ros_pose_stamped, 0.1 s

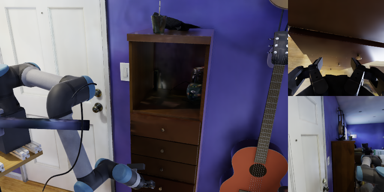R 684 303 -389, 3 67 -74, 93 25 26, 70. Camera 1214 -542 493, -51 79 -35, 84 54 0
pose: {position: {x: 0.6842, y: 0.3035, z: -0.3892}, orientation: {x: -0.532, y: -0.767, z: -0.304, w: 0.192}}
gripper: {position: 0.0698}

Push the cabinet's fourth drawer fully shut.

pose: {position: {x: 0.6790, y: 0.3225, z: -0.4017}, orientation: {x: -0.532, y: -0.766, z: -0.305, w: 0.193}}
gripper: {position: 0.0697}
